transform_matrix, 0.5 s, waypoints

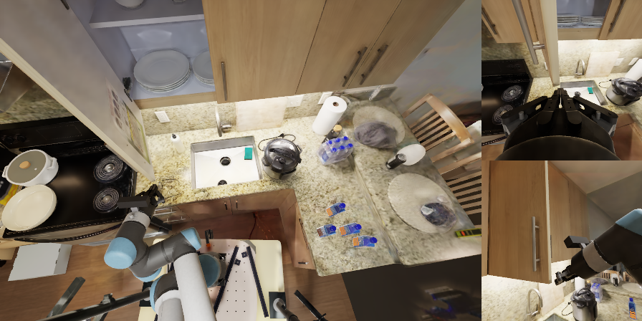R 290 202 599, 85 6 -52, 6 -100 -1, 1. Camera 36 -145 1347, 45 0 -89, 0 -100 0
matrix: 0.524 0.064 0.850 0.290 0.029 -0.998 0.058 0.202 0.852 -0.005 -0.524 0.599; gripper: 0.001

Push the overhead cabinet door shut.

matrix: 0.440 0.123 0.890 0.289 0.055 -0.992 0.110 0.238 0.896 0.001 -0.443 0.597; gripper: 0.000
